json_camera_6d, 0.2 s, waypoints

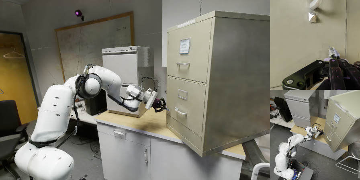R 264 155 1002, 89 45 8, -45 89 4, 1. Camera 586, -5 -97 -24
{"arm": {"position": [0.264, 0.155, 1.002], "rotation": [0.048, 0.074, -0.996, -0.452, 0.891, 0.045], "gripper": 0.001}}

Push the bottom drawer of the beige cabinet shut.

{"arm": {"position": [0.268, 0.152, 1.004], "rotation": [0.047, 0.081, -0.996, -0.431, 0.901, 0.052], "gripper": 0.000}}
